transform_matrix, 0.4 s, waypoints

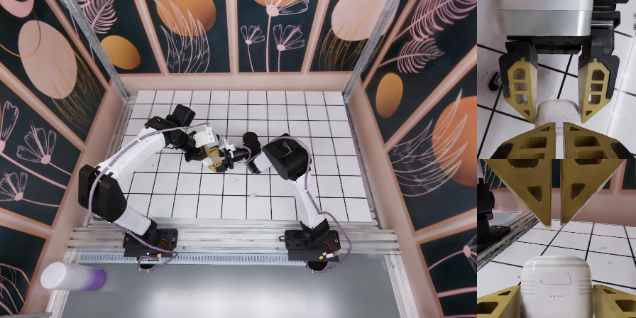R 282 88 105, -27 96 0, 96 27 -1, 45. L 280 97 165, 12 -46 -88, -96 -29 2, 0. Camera -186 -53 947, 49 2 -87, 1 -100 -2
right matrix: 0.006 0.961 -0.275 0.282 0.002 0.275 0.962 0.088 1.000 -0.007 0.000 0.105; gripper: 0.045
left matrix: 0.261 -0.958 0.116 0.280 -0.839 -0.285 -0.463 0.097 0.477 0.024 -0.879 0.165; gripper: 0.000

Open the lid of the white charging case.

right matrix: 0.004 0.961 -0.275 0.282 0.001 0.275 0.962 0.088 1.000 -0.004 0.000 0.105; gripper: 0.031
left matrix: 0.261 -0.958 0.122 0.283 -0.838 -0.287 -0.463 0.091 0.479 0.019 -0.878 0.144
